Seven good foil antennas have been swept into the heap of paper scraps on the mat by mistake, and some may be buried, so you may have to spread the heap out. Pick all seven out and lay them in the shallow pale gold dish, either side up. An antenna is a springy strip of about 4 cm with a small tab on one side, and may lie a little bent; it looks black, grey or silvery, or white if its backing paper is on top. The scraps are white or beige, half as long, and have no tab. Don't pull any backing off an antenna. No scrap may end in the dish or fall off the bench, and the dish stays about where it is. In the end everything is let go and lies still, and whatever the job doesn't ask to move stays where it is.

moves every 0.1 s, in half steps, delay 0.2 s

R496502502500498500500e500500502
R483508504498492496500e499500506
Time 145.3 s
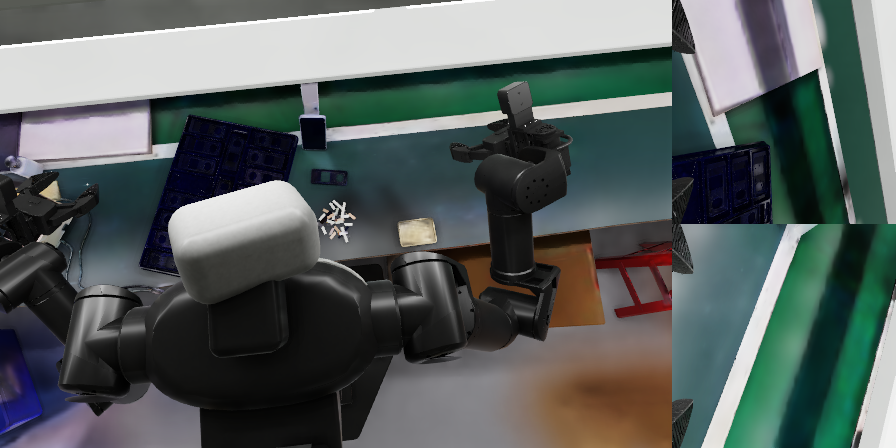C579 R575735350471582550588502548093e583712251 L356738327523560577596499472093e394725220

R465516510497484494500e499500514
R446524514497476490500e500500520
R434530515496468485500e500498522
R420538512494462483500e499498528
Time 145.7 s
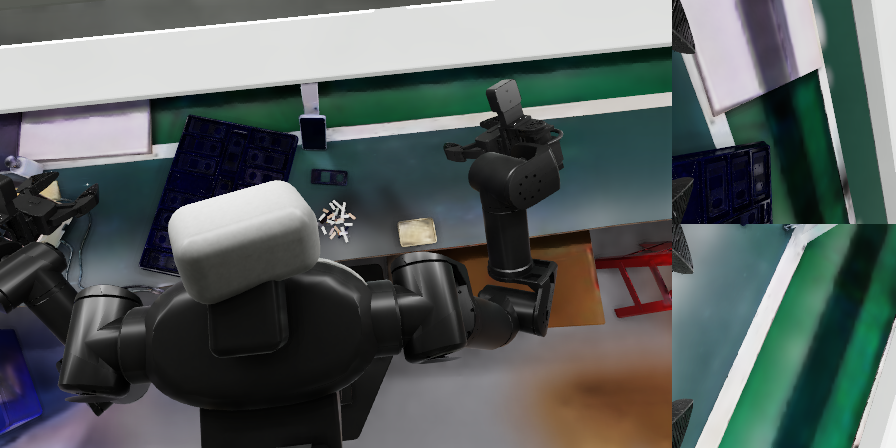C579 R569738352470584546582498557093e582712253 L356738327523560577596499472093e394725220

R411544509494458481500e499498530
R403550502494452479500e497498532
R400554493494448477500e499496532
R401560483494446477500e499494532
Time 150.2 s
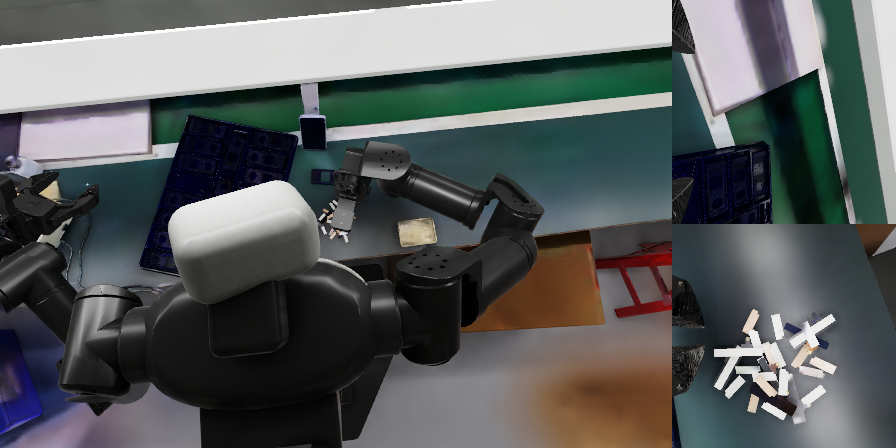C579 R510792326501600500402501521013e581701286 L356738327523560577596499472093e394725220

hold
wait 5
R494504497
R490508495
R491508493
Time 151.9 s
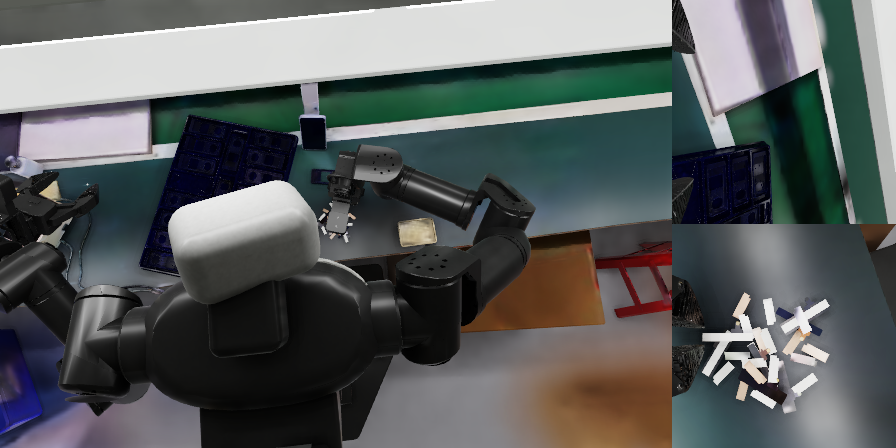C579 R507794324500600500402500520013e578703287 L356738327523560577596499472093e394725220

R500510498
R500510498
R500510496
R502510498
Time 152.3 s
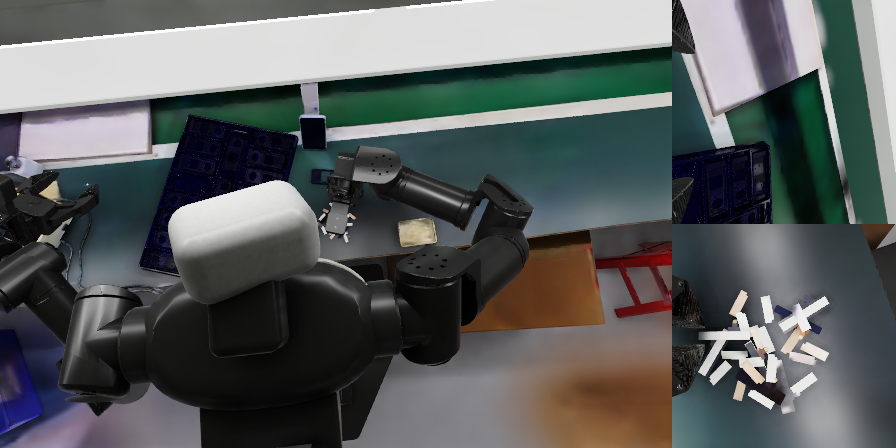C579 R506796324500600500402500520013e578703287 L356738327523560577596499472093e394725220

R500510498
R500506498
R500502496
hold
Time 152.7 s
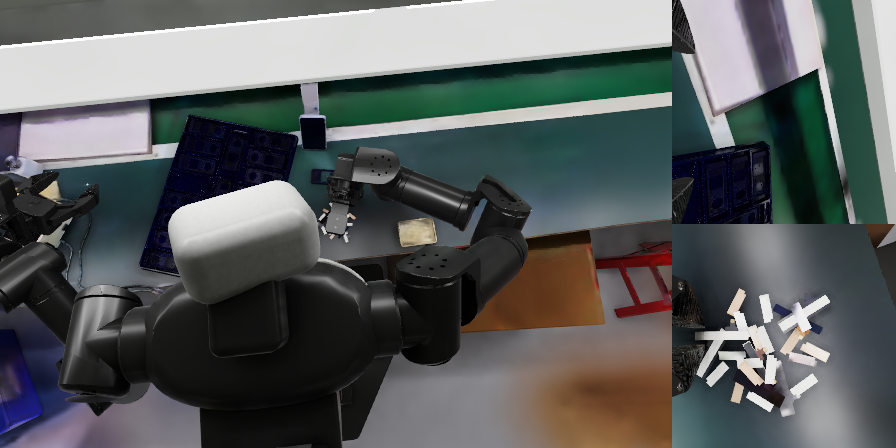C579 R506797324500600500402500520013e577704287 L356738327523560577596499472093e394725220

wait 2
R500502498500500500495
R502500500500500500495
R502500500500500500495
R500500500500500500495
R498500500500500500495
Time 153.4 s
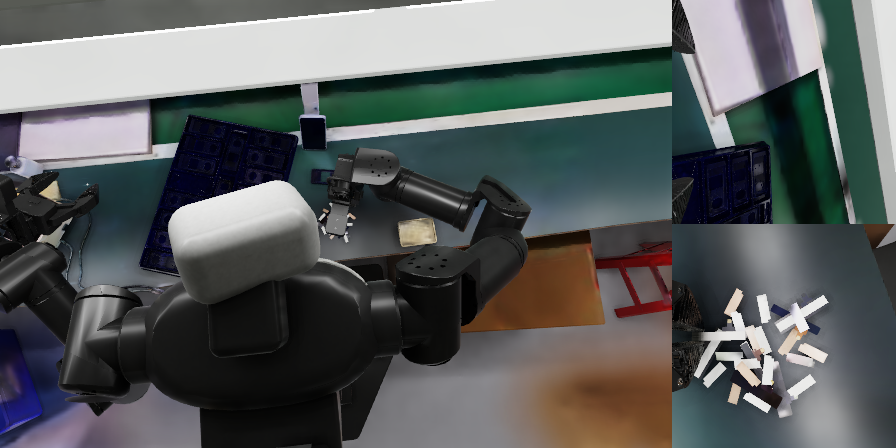C579 R507798324500600500402500520006e577704287 L356738327523560577596499472093e394725220

R498500500500500500495
R500500500500500500495
R500488498500500500508
R502476496
R504470498
R504476500
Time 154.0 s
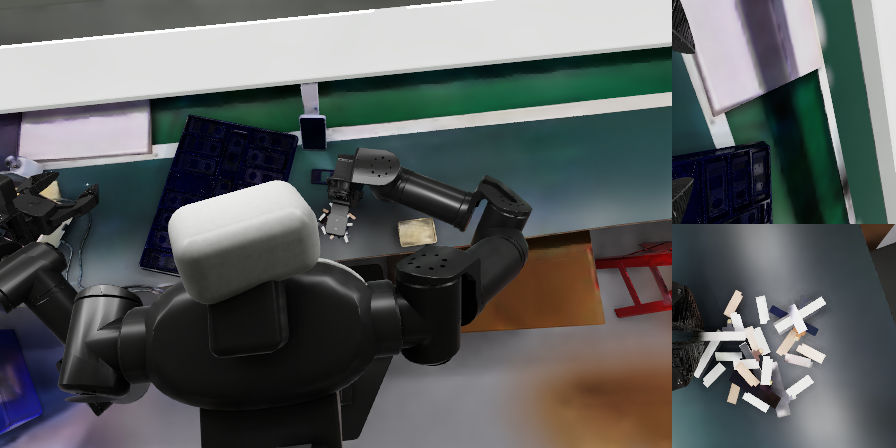C579 R507795323500600500402500520006e578703286 L356738327523560577596499472093e394725220

R507480495
R511480489
R514480483
R514480481
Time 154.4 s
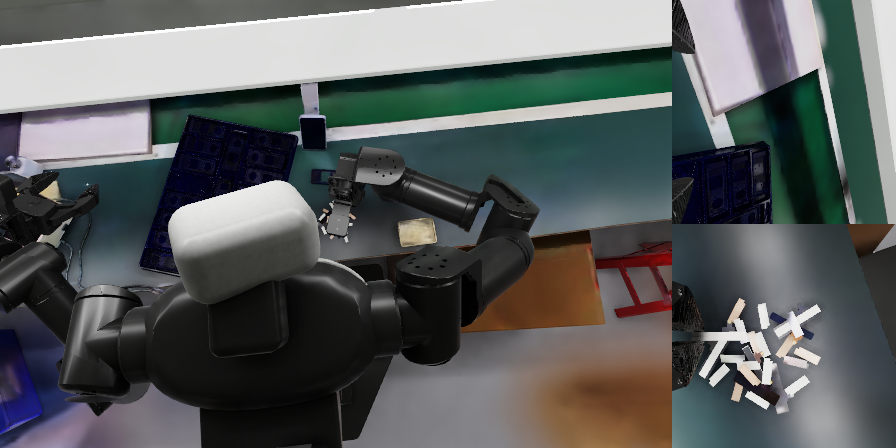C579 R508791322500600500402500520006e581701285 L356738327523560577596499472093e394725220

R516480482
R511486487
R507494495
hold
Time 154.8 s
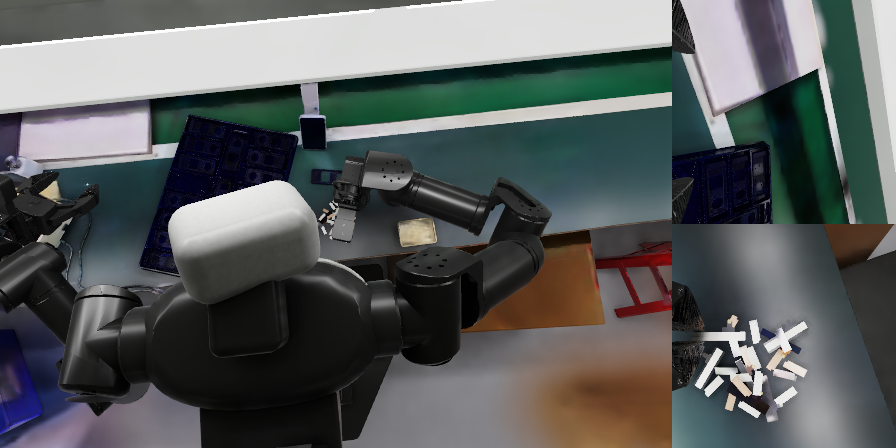C579 R511787319500600500402500520006e584699284 L356738327523560577596499472093e394725220

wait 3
Re502498500
R504502504502496500500e504492504
R507502509506492499500e505484513
R513504513508488497500e508476519
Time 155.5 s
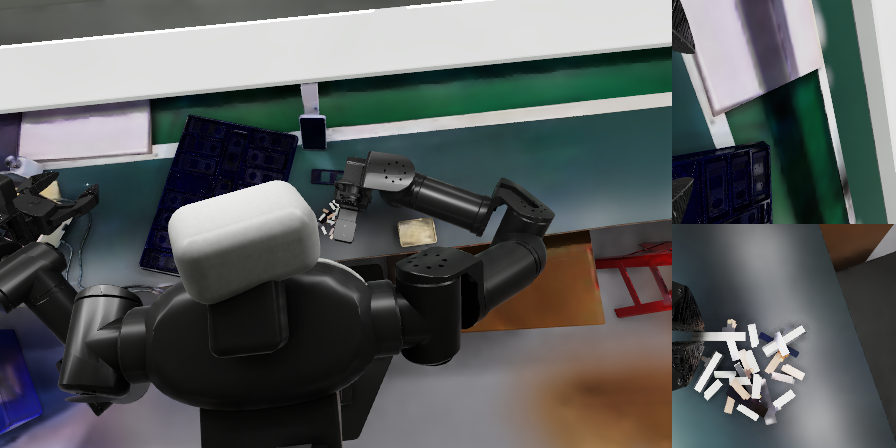C579 R511787318500600500402500519006e585698284 L356738327523560577596499472093e394725220

R518504516508484497500e510468523
R528506517508482497500e512460523
R540506520509480495500e514454524
R550508517507480493500e516450522
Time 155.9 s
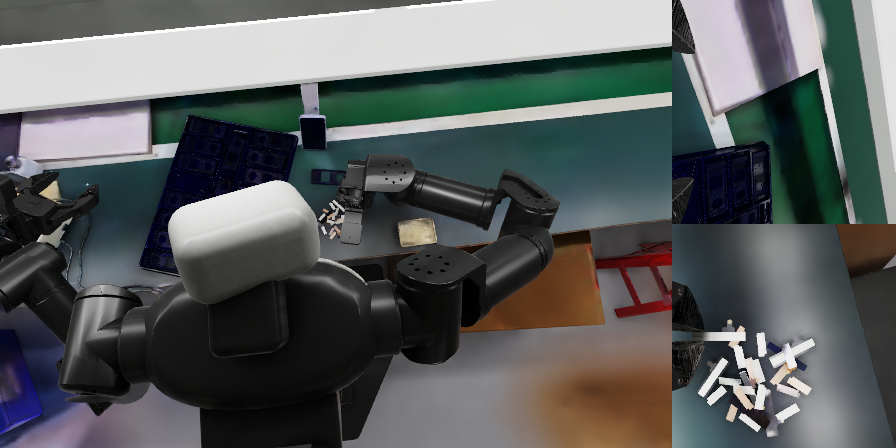C579 R514788321501600506400500509006e587692287 L356738327523560577596499472093e394725220

R562508519507482493500e518444520
R573506516505482492500e521440514
R581506511503484490500e521440508
R588504507503488492500e522440500
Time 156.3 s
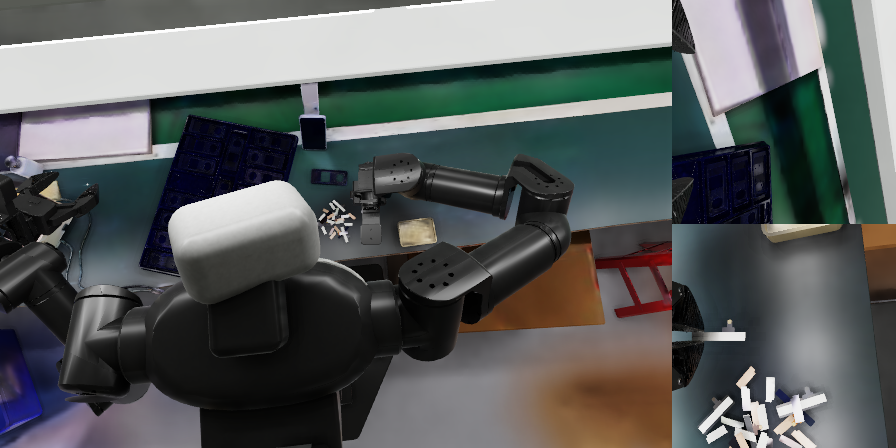C579 R525790323503599510400504495006e591681290 L356738327523560577596499472093e394725220

R591502500501490494500e525440493
R593500492498492496500e524444486
R586500485496494498500e524450482
R583498479494498497500e522456478
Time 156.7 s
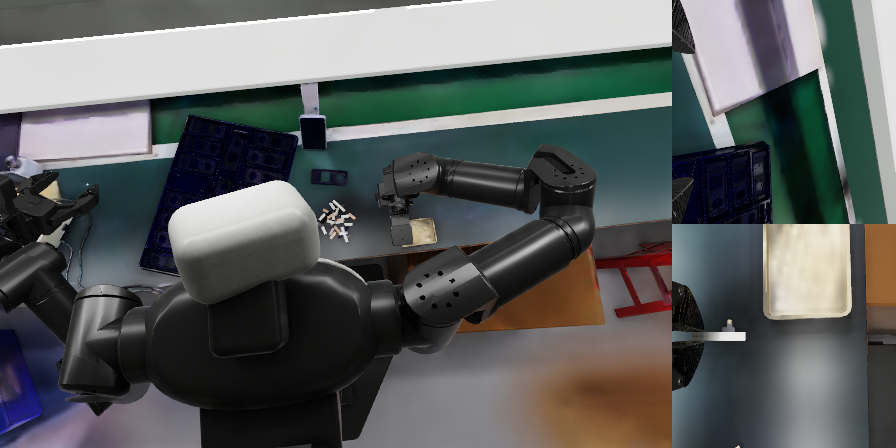C579 R542791323505599510401507487006e595670290 L356738327523560577596499472093e394725220

R573498476494500499500e521462476
R563498473494502501500e519468472
R554500470494502503500e517474472
R543500470496502504500e515480473
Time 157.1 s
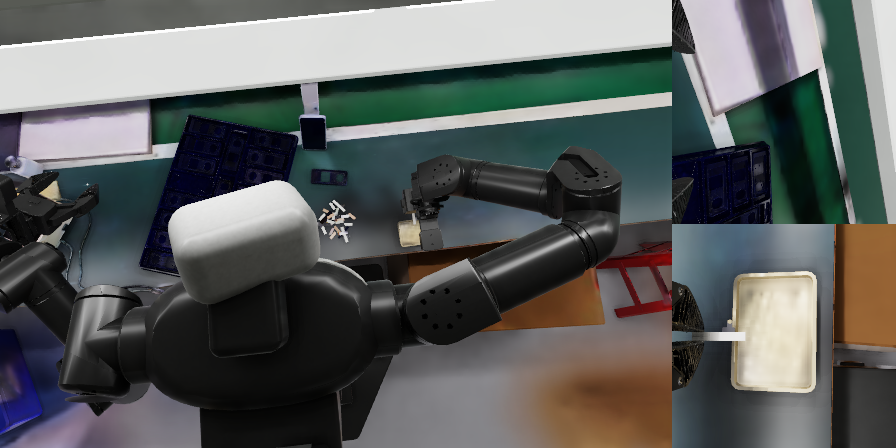C579 R556791316505600505401505486006e600662285 L356738327523560577596499472093e394725220

R533500471496504504500e512484477
R523500474495502506500e510488481
R514500481496500504500e507494487
R511500491e503498492
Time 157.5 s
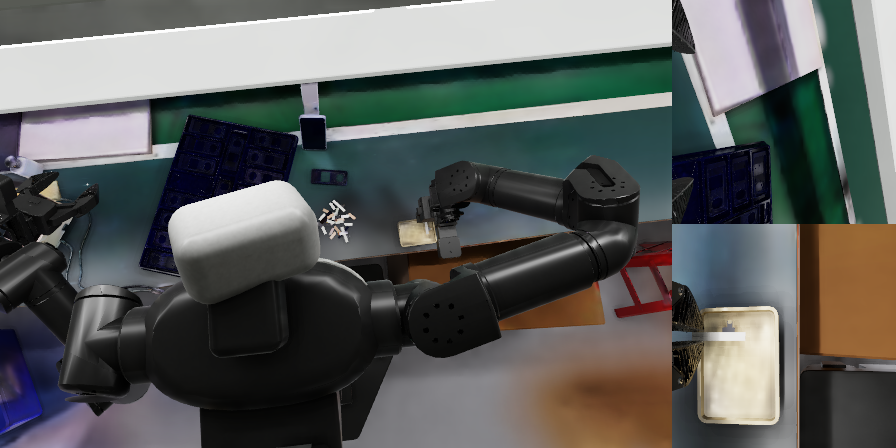C579 R562791310501600501401501488006e602659281 L356738327523560577596499472093e394725220

R504500498e502498496
hold
hold
hold
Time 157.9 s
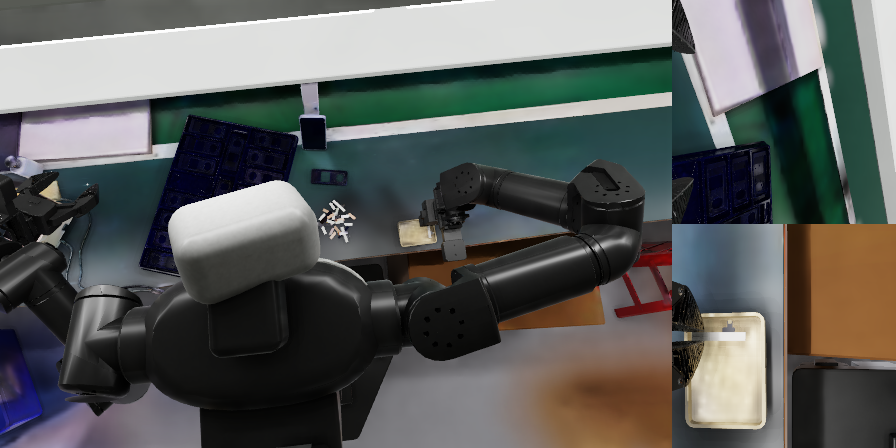C579 R563791309500600500401500488006e603658279 L356738327523560577596499472093e394725220

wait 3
R502504500
R502506500
R504508500
R504510498
R504508498
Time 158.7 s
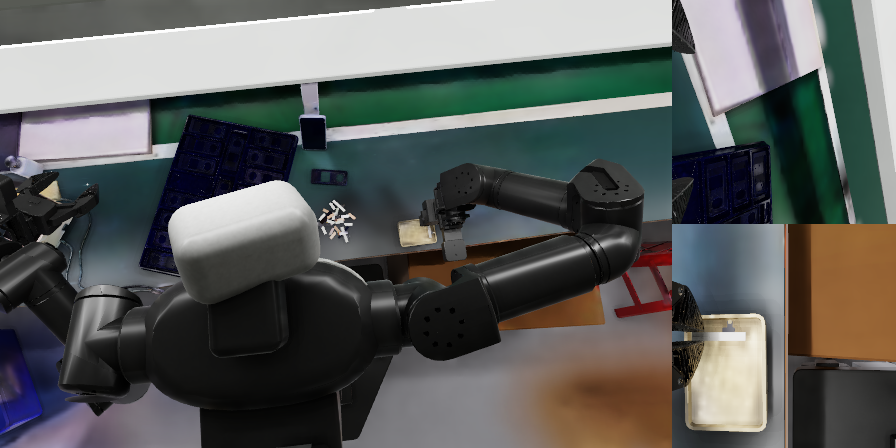C579 R564792309500600500401500488006e603658280 L356738327523560577596499472093e394725220

R502508498
R500508500
R500506498
hold
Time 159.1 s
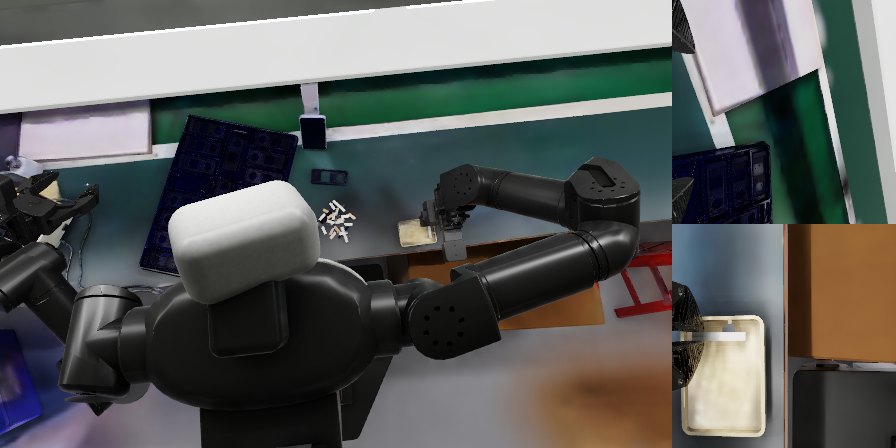C579 R564793309500600500401500488006e602659281 L356738327523560577596499472093e394725220

hold
hold
R500500500500502500514
R500498500500502500511
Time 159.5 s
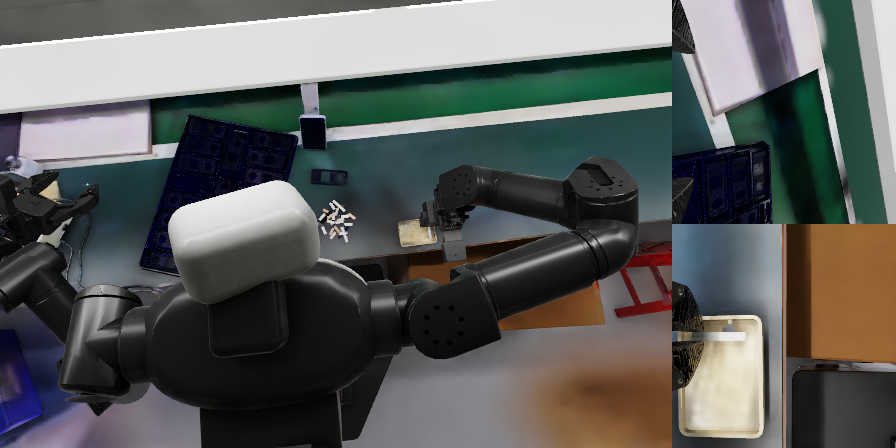C579 R564794309500600500401500488006e602659281 L356738327523560577596499472093e394725220

R500488500500500500507
R500480500
R498484504
R498494504
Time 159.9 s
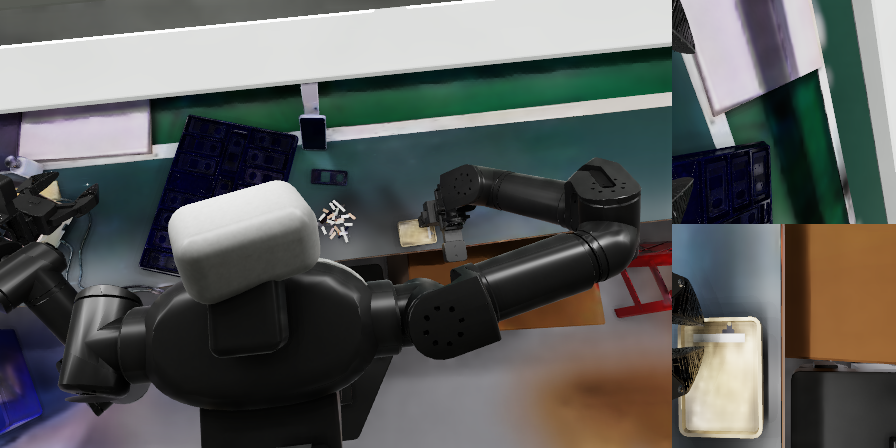C579 R564792309501600500401501488016e602659280 L356738327523560577596499472093e394725220

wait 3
R498498504e500498502
R492496517500492498500e492496521
R484494537500484496500e477490548
R472494551501478494500e462488572
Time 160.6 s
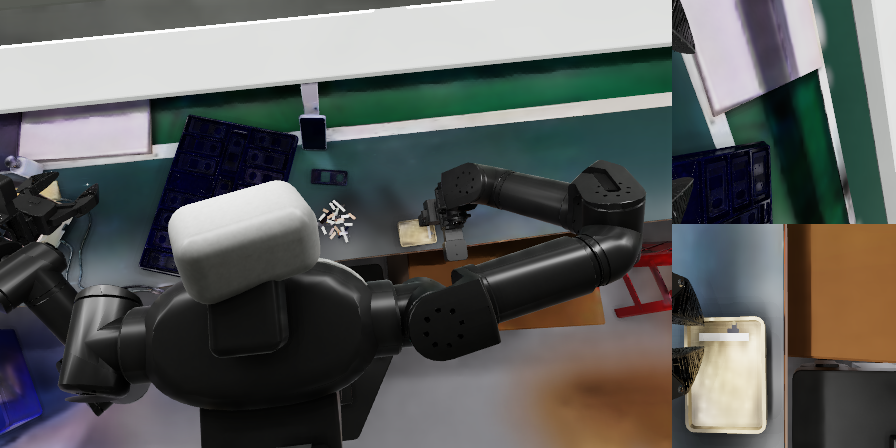C579 R564791310501600500401501486016e601658282 L356738327523560577596499472093e394725220

R455496560501472494500e446488587
R431498565500466496500e432492595
R409498563500462496500e415496598
R386502554500460498500e401500596
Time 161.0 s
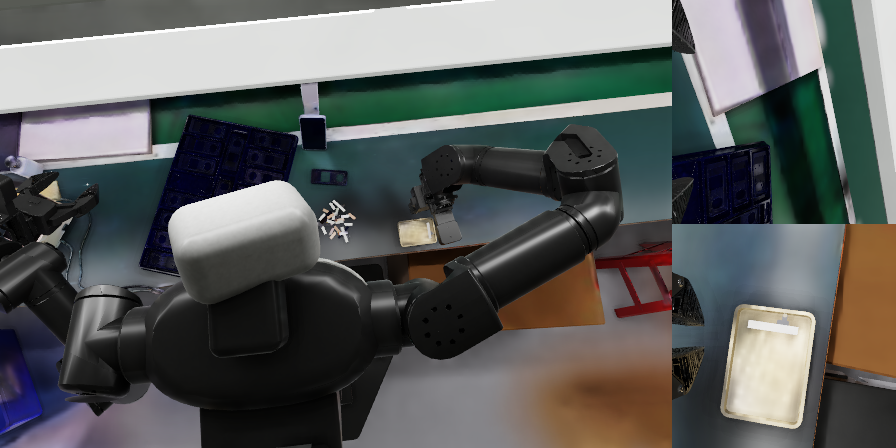C579 R555790322505600501406505467016e591656297 L356738327523560577596499472093e394725220

R367504540500460502500e392506587
R357506523498462504500e387512574
R354508507496466504500e389516561
R362508493498468504500e397518545
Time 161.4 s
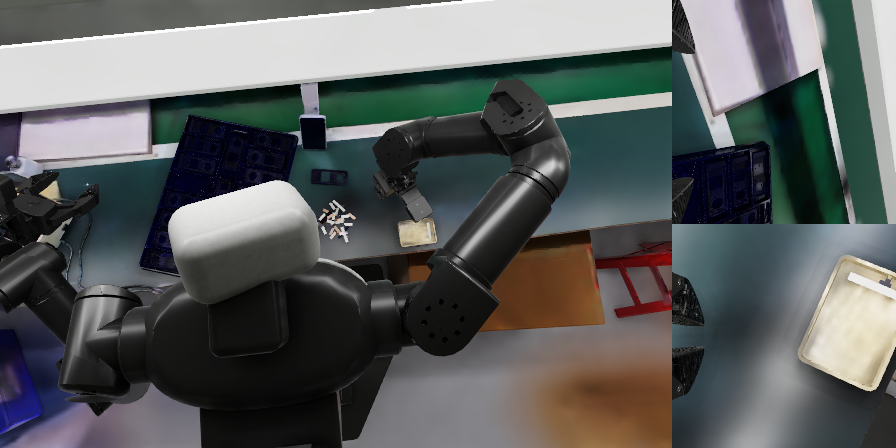C579 R529790331504600502419505442016e571656314 L356738327523560577596499472093e394725220

R379508483497474506500e412516533
R408506478495480506500e431512521
R445504486498488504500e459508510
R479502494e483504504
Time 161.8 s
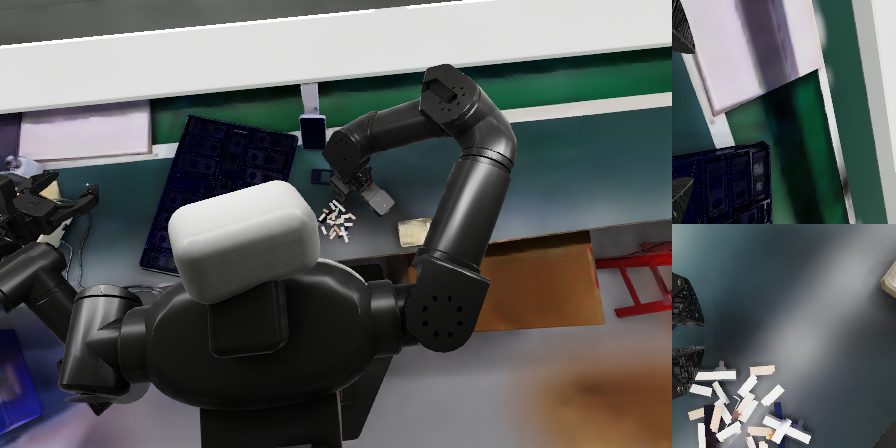C579 R504792328500600500431501428016e554659322 L356738327523560577596499472093e394725220

R496500498
hold
hold
hold
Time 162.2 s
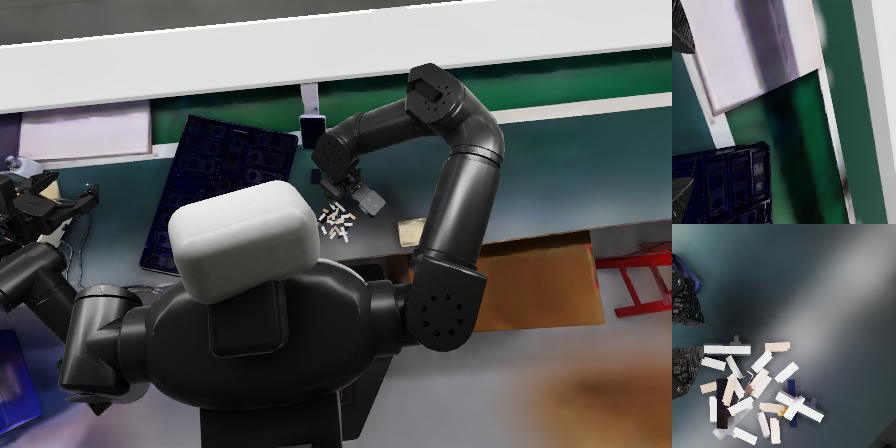C579 R502792328500600500433500426016e551660323 L356738327523560577596499472093e394725220

R503504492
R508508485
R512510479
R512510481
R510508485
R508508485
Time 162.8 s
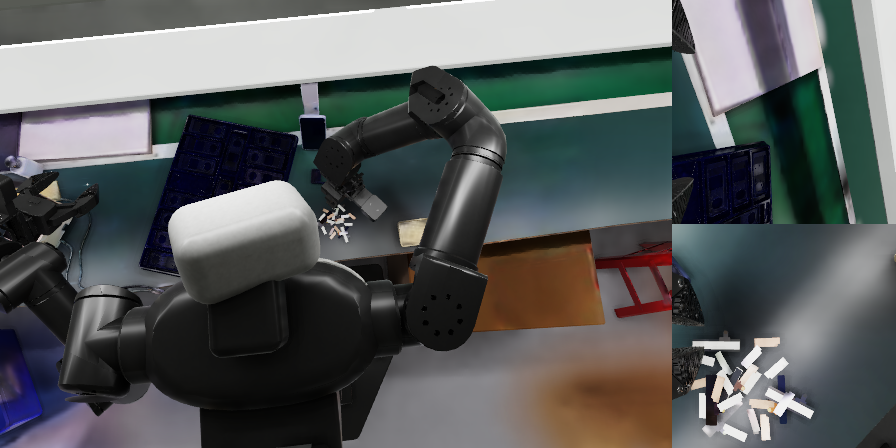C579 R503793325500600500432500426016e552660323 L356738327523560577596499472093e394725220

R507506487
R507506487
R507506491
R507506491
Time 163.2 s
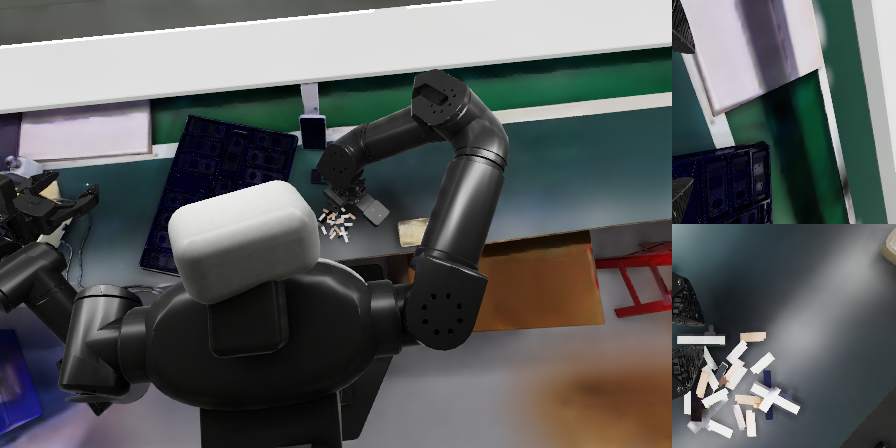C579 R504794322500600500432500426016e554661322 L356738327523560577596499472093e394725220

R507506491
R505504490
R505504490
R504504496
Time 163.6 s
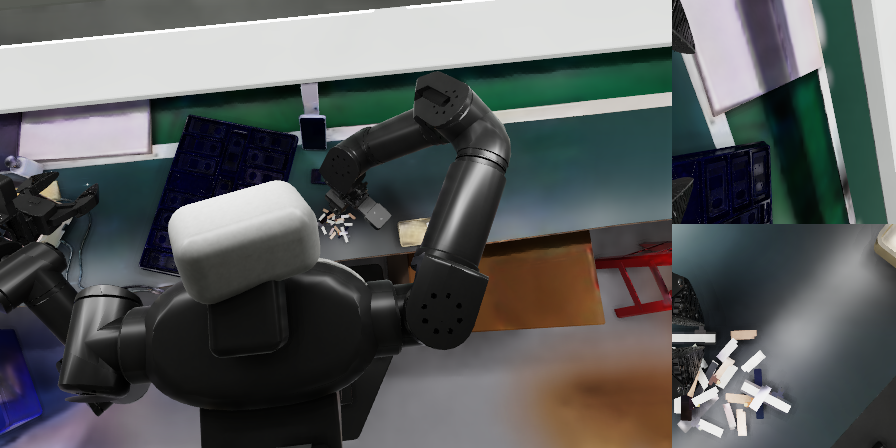C579 R505795321500600500432500426016e554662322 L356738327523560577596499472093e394725220

R502506498
R502508500
R502510500
R500510500
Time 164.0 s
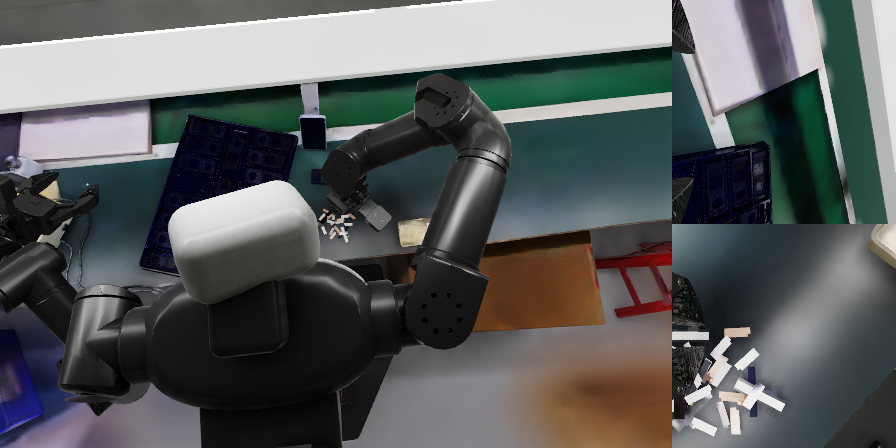C579 R506796320500600500432500426016e555663322 L356738327523560577596499472093e394725220

R500510500
R500510500
R500510500
R500508500
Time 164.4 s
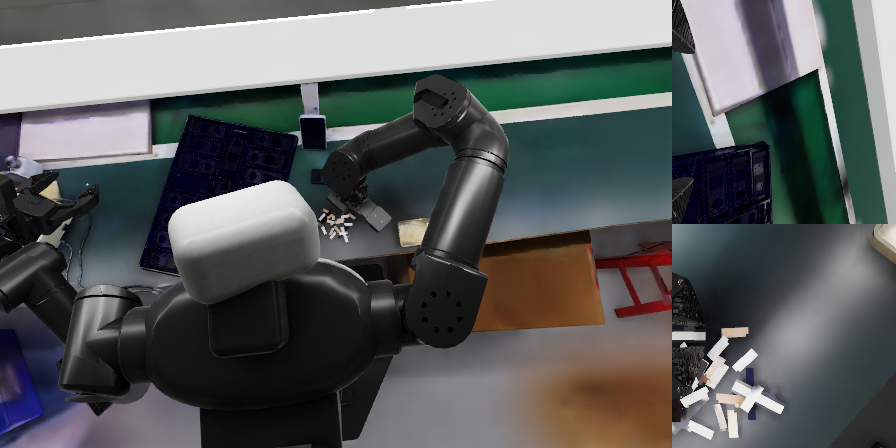C579 R506798320500600500432500426016e554664322 L356738327523560577596499472093e394725220

hold
hold
hold
hold
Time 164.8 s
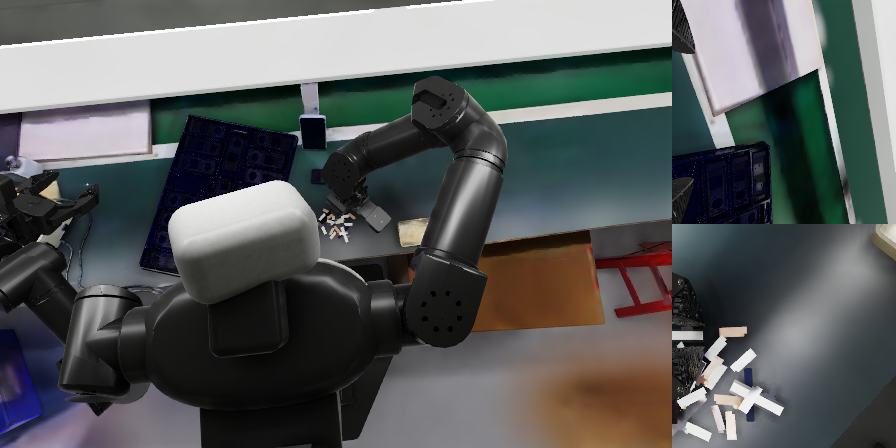C579 R506798320500600500432500426016e554664322 L356738327523560577596499472093e394725220

R502502500500500498495
R502502500500500498495
R500502500500500500495
R502502500500502500495
R502502500500500500495
R502500498500500500495
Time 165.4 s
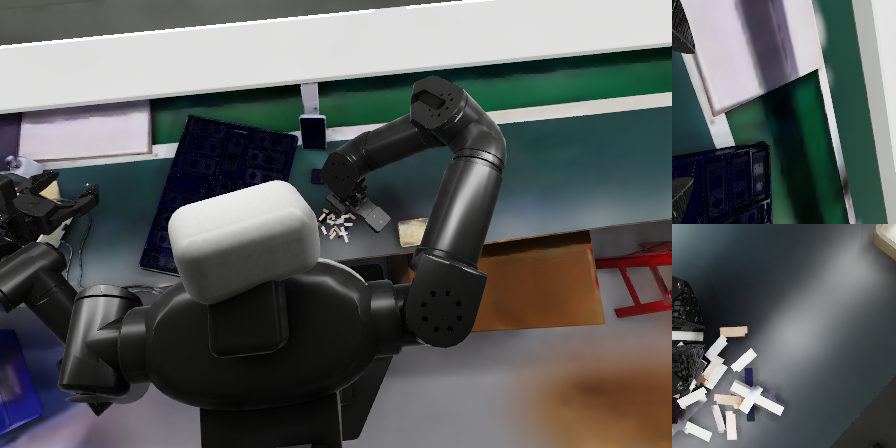C579 R506798320500600500432500426010e554664322 L356738327523560577596499472093e394725220

R502500498500500500495
R502500500500500500495
R504488500500500500508
R506476503
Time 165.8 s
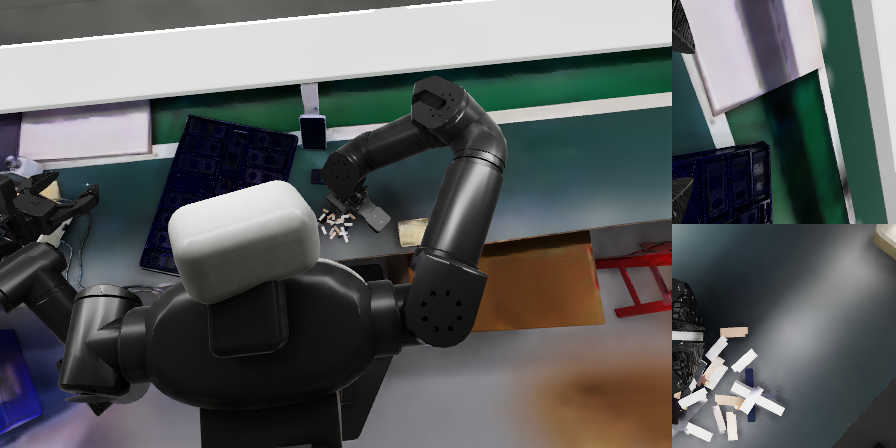C579 R506798320500600500432500426010e554664322 L356738327523560577596499472093e394725220

R503472506
R507476513
R512478515
R514480520
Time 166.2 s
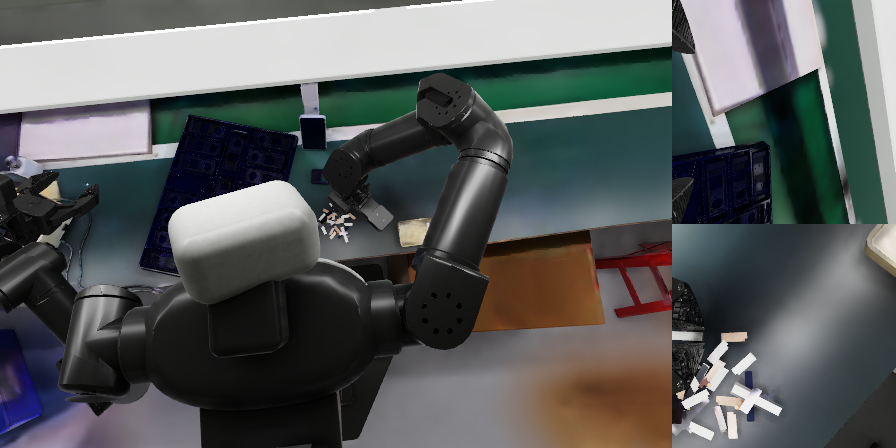C579 R507795320500600500432500426010e556661321 L356738327523560577596499472093e394725220

R516480520
R516482520
R509488513
R502494504
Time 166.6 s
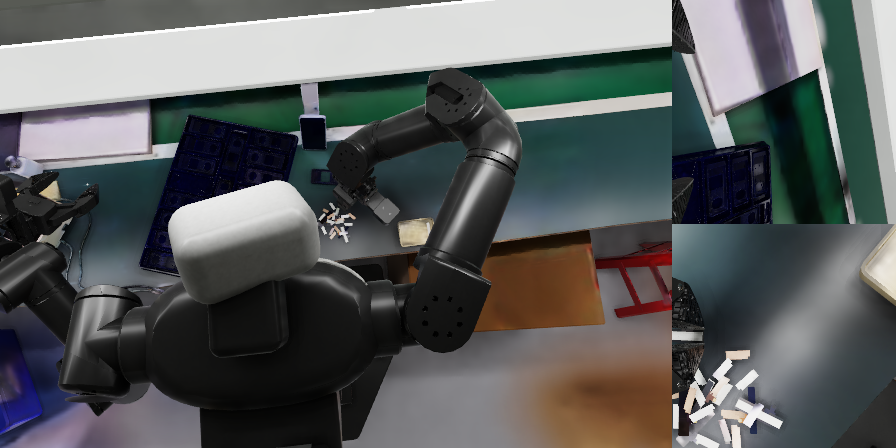C579 R511791324500600500432500426010e558658321 L356738327523560577596499472093e394725220

hold
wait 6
R508500503500502500500e504500498
R534498506500508498500e525498491
R566498507502516496500e550496479
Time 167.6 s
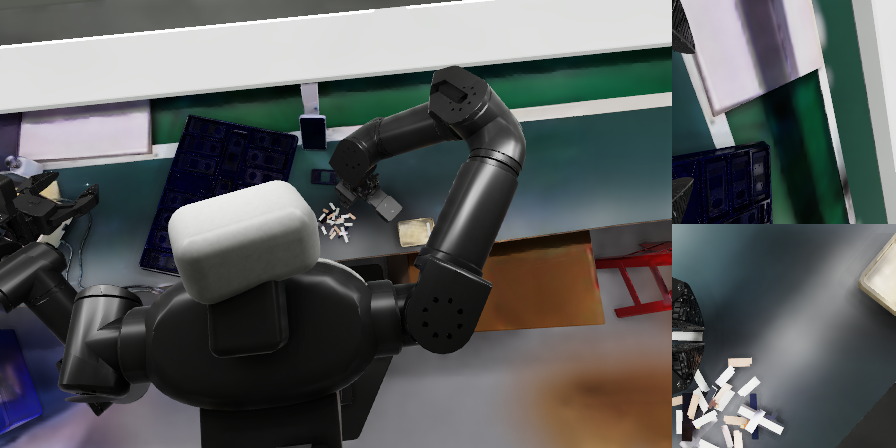C579 R511790324500600500432500427010e561657320 L356738327523560577596499472093e394725220

R594498504503524494500e574494466
R613498494502530496500e590494449
R623498483502534496500e600494434
R622500467500536498500e603498418
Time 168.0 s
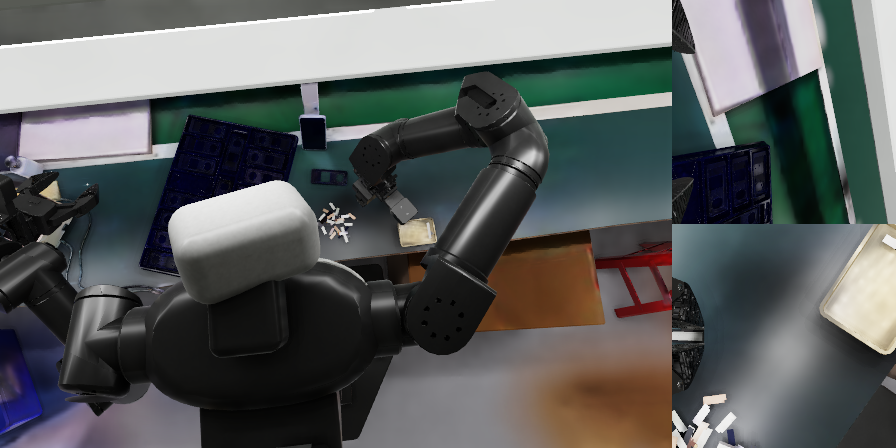C579 R529790325503600502421503438010e573656313 L356738327523560577596499472093e394725220

R612500452500538500500e599502406
R601502438500540500500e591506397
R580504432500538502500e578510392
R558504432500536504500e564514392
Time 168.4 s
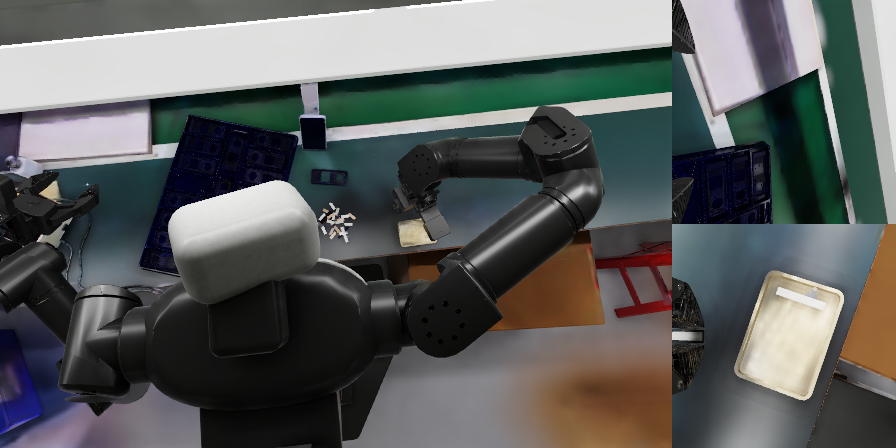C579 R553790316504600501408504462010e592657295 L356738327523560577596499472093e394725220

R539504436499532506500e549516401
R524506444499526506500e535514415
R512506459500520504500e523512436
R505502476500512502500e512508461
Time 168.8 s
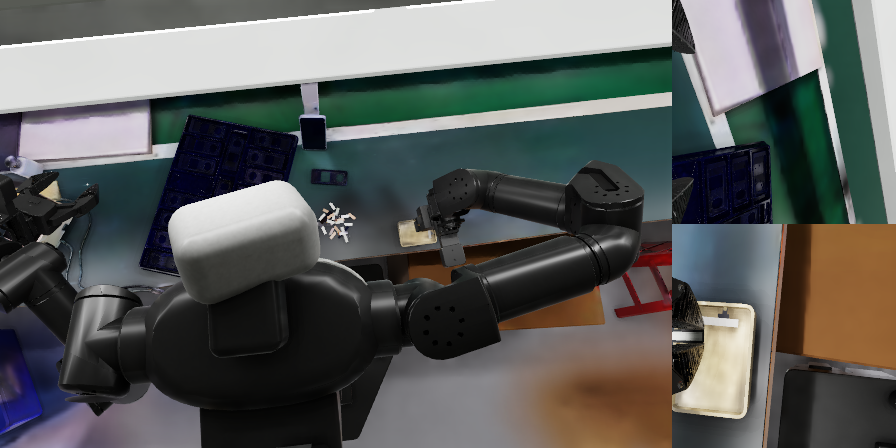C579 R562791303501600500401501484010e603659277 L356738327523560577596499472093e394725220

R501500492e506502483
hold
hold
hold
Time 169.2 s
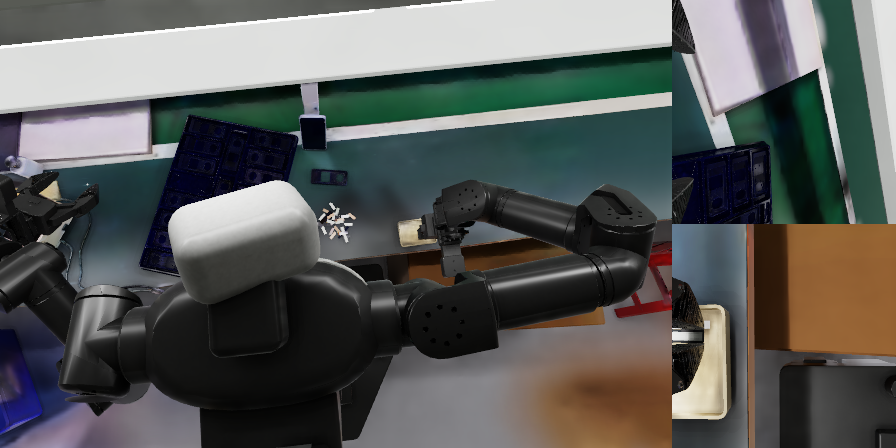C579 R563791300500600500401500489010e606661270 L356738327523560577596499472093e394725220

hold
R500504498
R500508498
R500510500500498500500
R502510500
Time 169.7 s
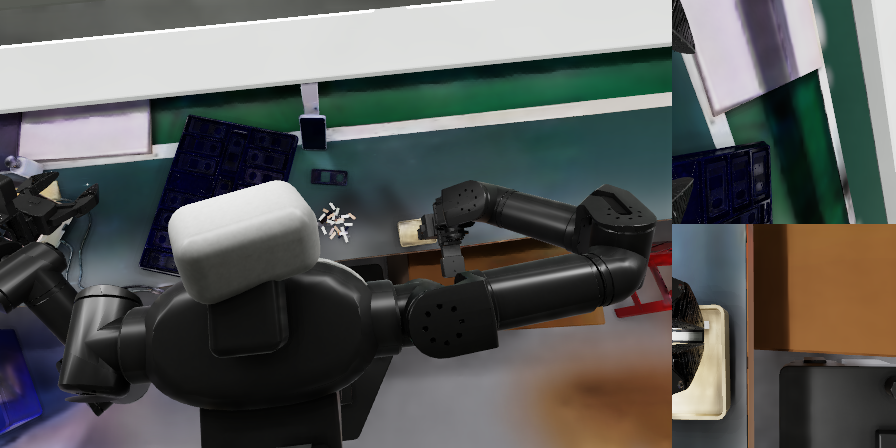C579 R562792300500600500401500489010e606661271 L356738327523560577596499472093e394725220

R502510500
R502510498
R502506498
hold
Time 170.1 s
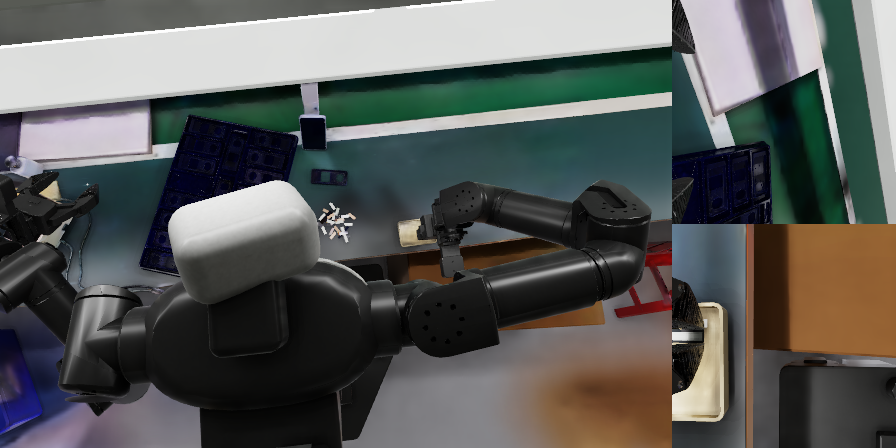C579 R562793300500600500401500488010e605661273 L356738327523560577596499472093e394725220

hold
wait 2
R500500500500498500514
R500500500500498500507
R500490500
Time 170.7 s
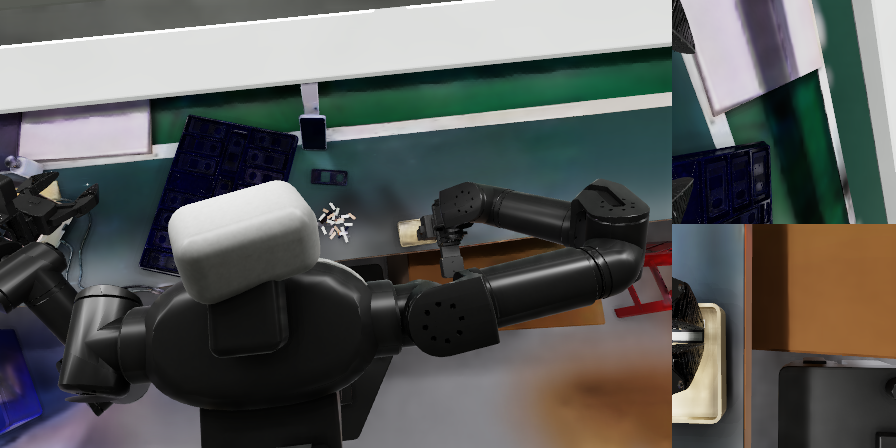C579 R563794300500600500401500488012e605661273 L356738327523560577596499472093e394725220

R500480500
R498484504
R497492506
R498498502
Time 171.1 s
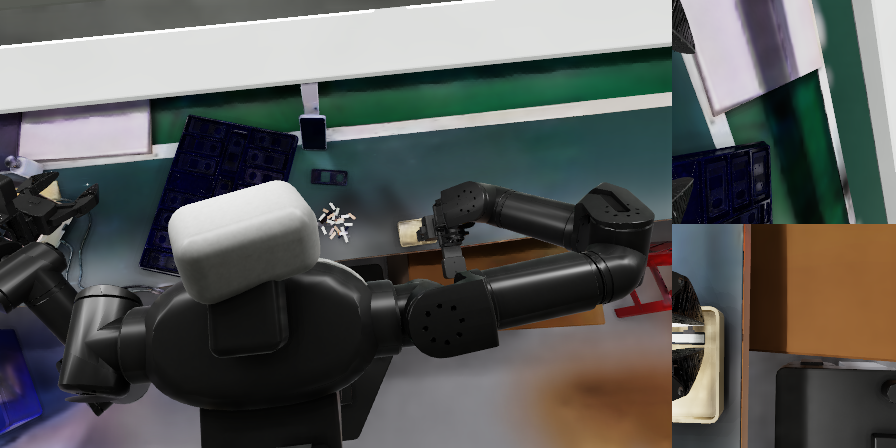C579 R563792300501600499401501487017e606661271 L356738327523560577596499472093e394725220

hold
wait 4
R495498508e500500504
R484496522502498498500e491496527
R468496539504494498500e480492558
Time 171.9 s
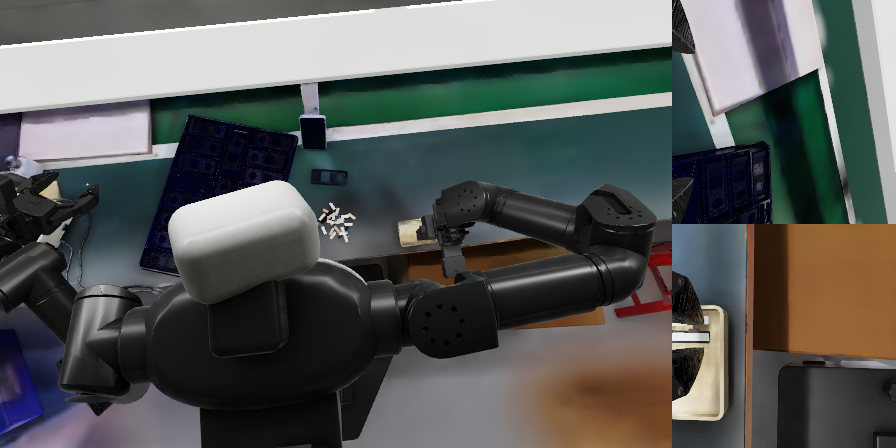C579 R562791300500600500401500487017e605660273 L356738327523560577596499472093e394725220

R446496551504488496500e467490585
R422496554502486496500e449496603
R394500549502486498500e432502613
R376504535500484500500e416510612
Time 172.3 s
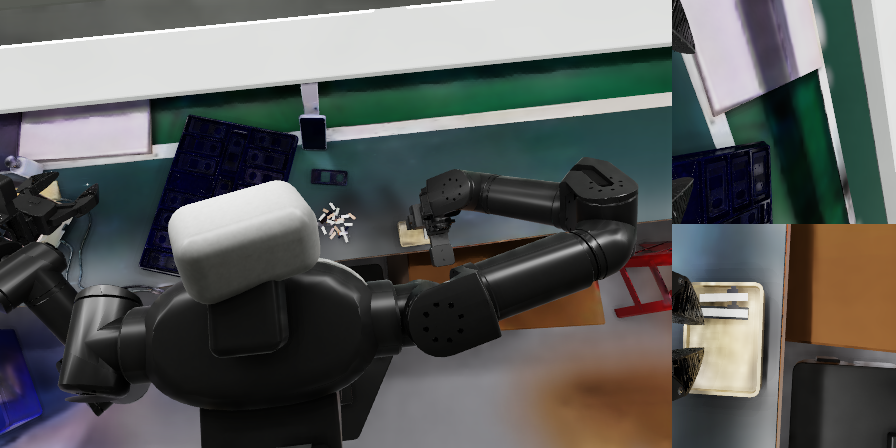C579 R551790310502600502402503481017e598660287 L356738327523560577596499472093e394725220

R362508515498484502500e404518604
R355510499498486502500e398524592
R361508479496486502500e399526576
R379508467496488504500e409526557
